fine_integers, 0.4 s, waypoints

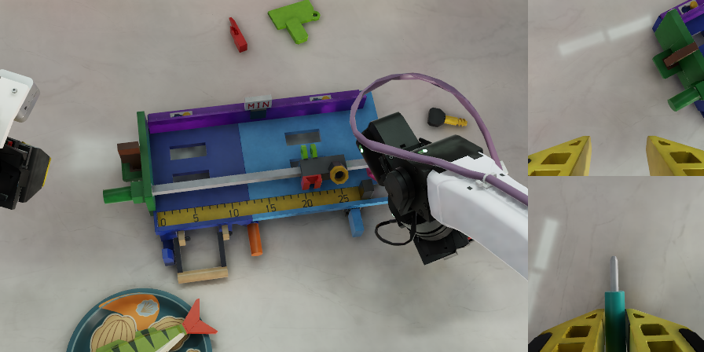R 284 -278 43, 12 -46 -88, -96 -26 1, 11. L 326 245 180, 47 -17 -86, -34 -94 0, 35. Camera 3 2 859, 40 -5 -91, -3 -100 4
28397,-27817,4318,22153,-16892,5496,1149,32644,24482,18010,29028,-5102,7814,3512

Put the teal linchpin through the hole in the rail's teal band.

28542,-28183,4742,22031,-16685,5812,0,32656,24464,18005,29015,-5108,7827,3600
